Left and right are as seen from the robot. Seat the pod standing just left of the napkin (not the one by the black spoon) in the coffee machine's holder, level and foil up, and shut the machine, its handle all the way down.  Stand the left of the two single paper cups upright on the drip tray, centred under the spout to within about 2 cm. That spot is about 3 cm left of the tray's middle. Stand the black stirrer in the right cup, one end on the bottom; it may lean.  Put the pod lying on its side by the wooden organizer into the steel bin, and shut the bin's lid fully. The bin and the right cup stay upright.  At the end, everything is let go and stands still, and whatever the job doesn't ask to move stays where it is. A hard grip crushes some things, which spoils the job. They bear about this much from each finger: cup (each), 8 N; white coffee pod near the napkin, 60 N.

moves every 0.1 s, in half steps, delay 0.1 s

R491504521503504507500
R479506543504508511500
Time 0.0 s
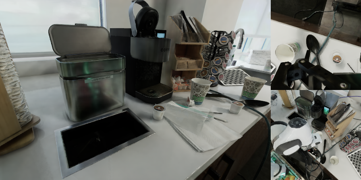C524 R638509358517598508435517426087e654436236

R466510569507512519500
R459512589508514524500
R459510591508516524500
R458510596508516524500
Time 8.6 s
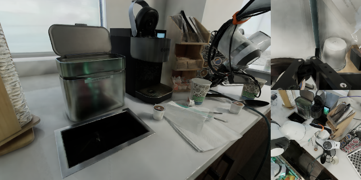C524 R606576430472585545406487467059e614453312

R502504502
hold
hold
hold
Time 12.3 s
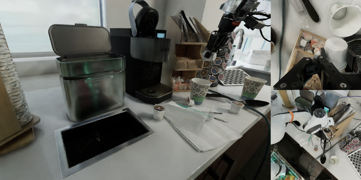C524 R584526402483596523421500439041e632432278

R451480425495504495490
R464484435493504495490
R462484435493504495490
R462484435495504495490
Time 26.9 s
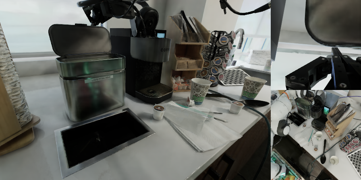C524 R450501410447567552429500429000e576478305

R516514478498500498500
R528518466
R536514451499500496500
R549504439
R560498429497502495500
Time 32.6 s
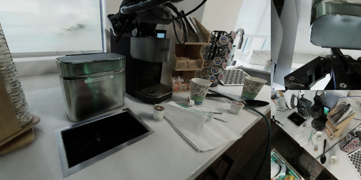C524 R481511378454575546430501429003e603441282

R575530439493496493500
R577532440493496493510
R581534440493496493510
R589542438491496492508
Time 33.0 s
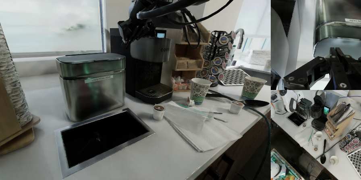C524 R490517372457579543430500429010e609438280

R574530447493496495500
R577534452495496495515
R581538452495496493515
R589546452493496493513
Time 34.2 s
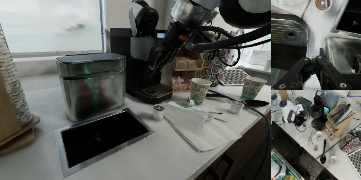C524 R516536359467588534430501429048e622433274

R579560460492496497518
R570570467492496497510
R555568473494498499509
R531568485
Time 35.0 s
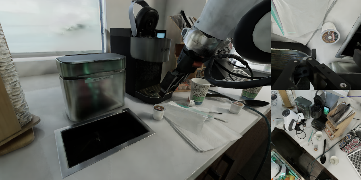C524 R527554354470591530431501428069e621433275

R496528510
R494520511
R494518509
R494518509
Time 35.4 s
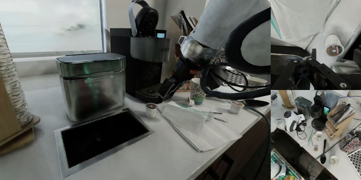C524 R527559355471591529431501428069e616435278

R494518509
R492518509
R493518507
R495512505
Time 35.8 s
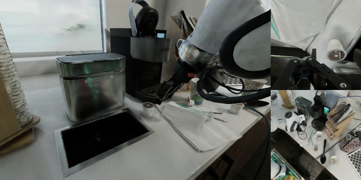C524 R526561356471591530431501428069e614436279

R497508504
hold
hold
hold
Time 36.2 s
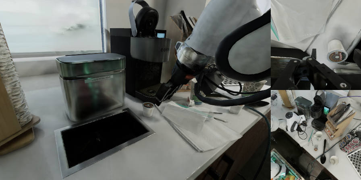C524 R525563357471591530431501428069e612436280

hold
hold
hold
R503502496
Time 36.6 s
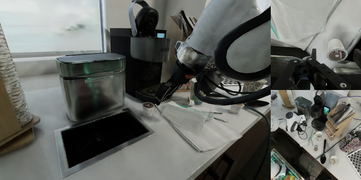C524 R525562357470591530431500428069e612436280

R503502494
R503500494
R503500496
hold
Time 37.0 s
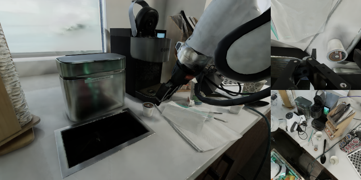C524 R525563357469590530431500428069e612436280

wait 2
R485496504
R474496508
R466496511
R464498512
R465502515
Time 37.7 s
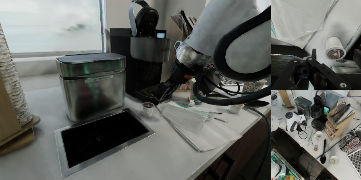C524 R523562357468590530432500427069e612437280

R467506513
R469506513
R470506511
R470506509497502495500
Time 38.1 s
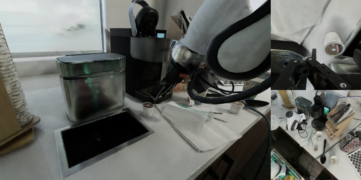C524 R520561359468590531432500427069e610437281

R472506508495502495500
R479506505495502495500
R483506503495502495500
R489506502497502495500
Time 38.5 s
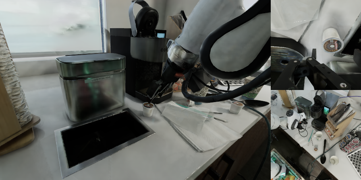C524 R517561359467590530432500427069e608438282

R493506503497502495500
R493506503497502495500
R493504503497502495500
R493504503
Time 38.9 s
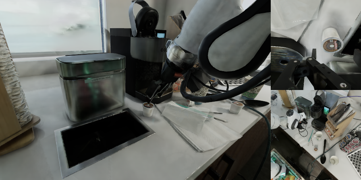C524 R517562360468590530432500427069e607439282

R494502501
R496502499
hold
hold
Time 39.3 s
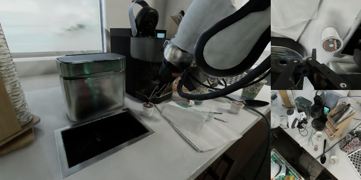C524 R516562360469591529432500427069e607439282

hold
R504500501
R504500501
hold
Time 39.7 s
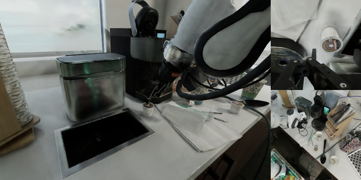C524 R516562360470591529431500427069e606439282

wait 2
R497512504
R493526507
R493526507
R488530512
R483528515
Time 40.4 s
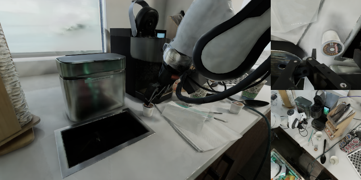C524 R516565360471591528431501427069e605440283

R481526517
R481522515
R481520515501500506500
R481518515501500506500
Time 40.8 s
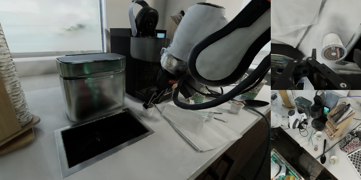C524 R516569361472592528431502427069e602442285

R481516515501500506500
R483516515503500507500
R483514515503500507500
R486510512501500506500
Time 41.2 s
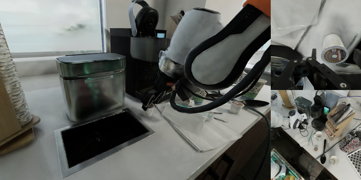C524 R515571361472592528431502427069e600443286

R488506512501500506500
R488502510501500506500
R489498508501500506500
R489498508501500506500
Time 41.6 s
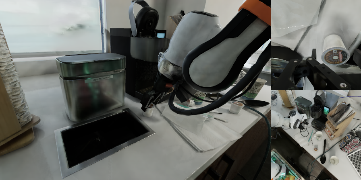C524 R514572362472592528431502427069e599444287

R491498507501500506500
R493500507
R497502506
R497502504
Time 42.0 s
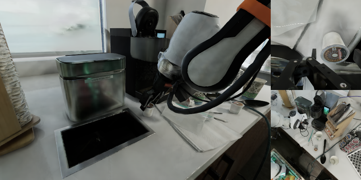C524 R513572363470591529431500428069e599444287

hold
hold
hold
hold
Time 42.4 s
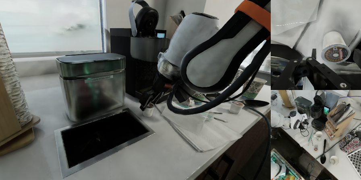C524 R513572363470591529431500428069e599445288

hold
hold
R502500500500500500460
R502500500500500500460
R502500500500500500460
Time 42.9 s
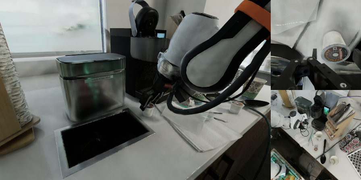C524 R513572363470591529431500427062e599445288

R502500500500500500460
R502500498500500500460
R502500498500500500460
R502500498500500500460
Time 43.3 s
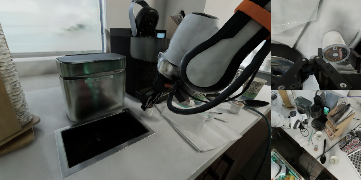C524 R513572363470591529431500427050e599444288

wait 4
R503474496
R505446495
R511408494
R520378491
R534356489499502496490
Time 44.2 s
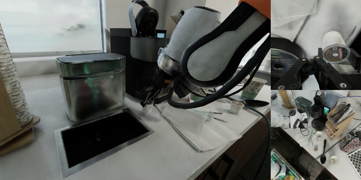C524 R512566364468590530431499428050e602443286

R546344489499504496490
R555342489499506494490
R561344488497508495490
R561348488497510495490
